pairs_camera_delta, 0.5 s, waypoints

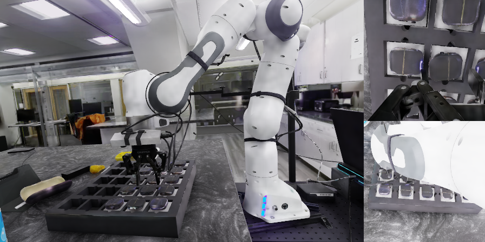R -108 195 640, 9 99 13, -99 8 10, 56. Camera 349, -8 -99 -13

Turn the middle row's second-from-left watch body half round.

position x=-1 y=+15 z=-4 rotation rx=+0.2 ry=+0.6 rz=+0.2 grip=-1
